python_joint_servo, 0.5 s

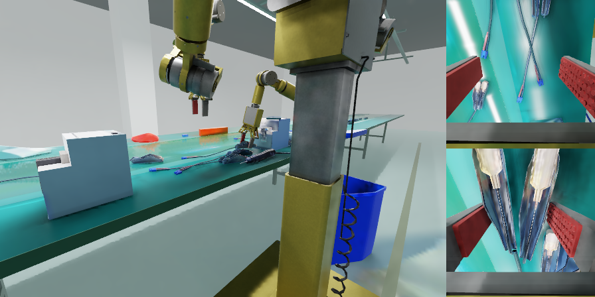R joints -72 89 -149 104 11 -102 -20, 427 -169 38, 18 12 -98, -98 15 -16, 60. L joints -127 -106 141 -104 -25 133 32, 403 154 207, 5 -3 -100, -98 19 -5, 80. Camera -217 619 239, 71 -67 -22, -69 -72 0
right.servo_j([-1.255, 1.561, -2.594, 1.814, 0.184, -1.773, -0.352])
right.gripper.move(0.060)
left.servo_j([-2.212, -1.846, 2.467, -1.817, -0.443, 2.325, 0.552])
left.gripper.move(0.080)

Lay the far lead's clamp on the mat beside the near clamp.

right.servo_j([-1.275, 1.552, -2.593, 1.803, 0.167, -1.739, -0.351])
right.gripper.move(0.029)
left.servo_j([-2.212, -1.849, 2.473, -1.815, -0.441, 2.324, 0.551])
left.gripper.move(0.083)
